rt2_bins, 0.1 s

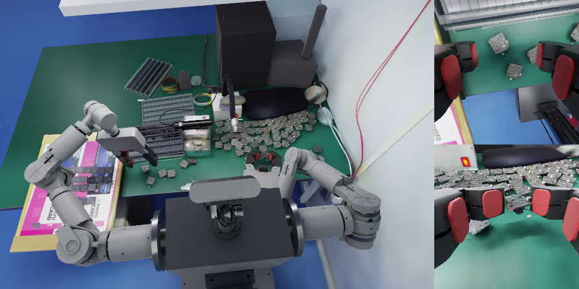R 465 -243 64, 88 -20 -43, -22 -97 1, 10. L 462 367 93, -1 -14 -99, -16 -98 14, 106. Camera -160 24 1284, 50 -3 -87, -10 -99 -2

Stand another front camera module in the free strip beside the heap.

0 122 98 126 127 126 108 252 128 128 128 128 128 128 0
